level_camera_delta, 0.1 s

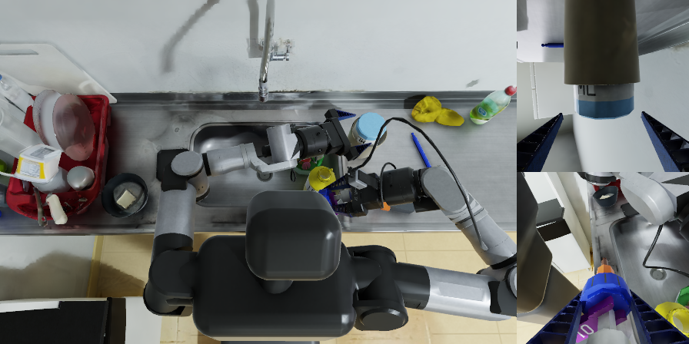R 184 903 239, -87 50 -1, 10 19 98, 56. L 313 936 466, 87 34 35, -36 -1 93, 102. Camera 1218, 0 94 33, 100 0 0

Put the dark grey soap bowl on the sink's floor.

R500500500500500500459 L497498499500500500501
